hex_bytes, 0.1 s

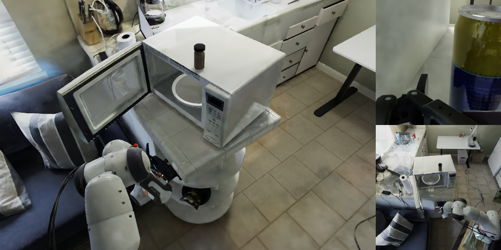R -26 1113 718, 65 18 73, 75 -2 -66, 87. Camera 864, 0 75 66, 100 1 0

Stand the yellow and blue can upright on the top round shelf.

7F57FD72780080080000F
